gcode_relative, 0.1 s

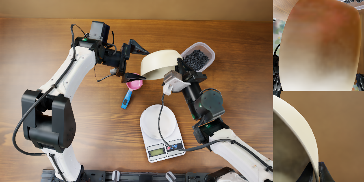R 383 -100 258, 95 32 2, 16 -53 84, 4. L 385 12 222, -8 -95 -29, 99 -11 9, 88. Camera 71 33 827, 34 1 -94, 2 -100 0

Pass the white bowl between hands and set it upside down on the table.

T1 G91 G1 X0.0 Y0.0 Z0.0 A0.0 B0.0 C0.0 S0.0
T2 G91 G1 X0.0 Y0.0 Z0.4 A0.0 B0.0 C0.0 S47.5
